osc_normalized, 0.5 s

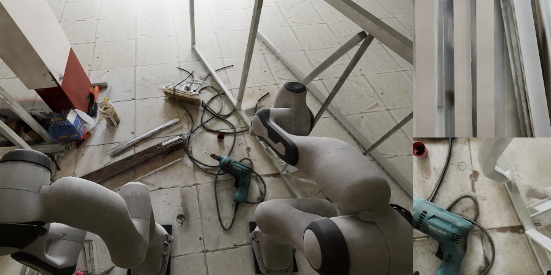R 323 -253 313, -3 2 -100, 0 -100 -2, 78. L -7 586 33, 0 0 -100, 22 -97 0, 24. Camera -186 38 1127, 54 -3 -84, -4 -100 1

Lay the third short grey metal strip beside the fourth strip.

[0.000, 0.000, 0.000, 0.000, 0.000, 0.000, -1.00, 0.000, 0.000, 0.000, 0.000, 0.000, 0.000, 0.39]
